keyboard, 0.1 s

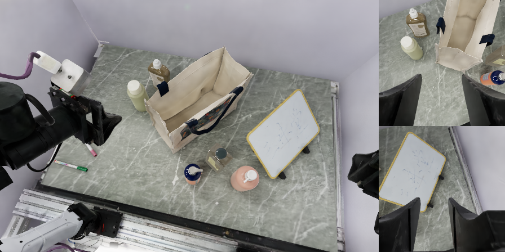R 367 428 85, 39 48 78, 90 0 -44, 44. L -193 410 198, 48 47 74, 83 1 -55, 60. Camera 811, -2 93 36, 100 2 0

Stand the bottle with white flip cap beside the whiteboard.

esc
